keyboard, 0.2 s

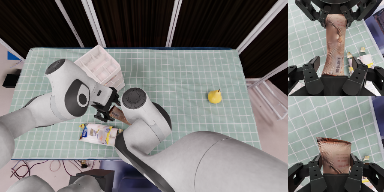R -22 729 150, 1 100 0, -36 0 -93, 54. L -125 685 191, 39 91 -16, -37 -1 -93, 65. Camera 869, 1 93 36, 100 -1 0

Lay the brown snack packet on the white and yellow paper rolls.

R> x1 L> d1 f2
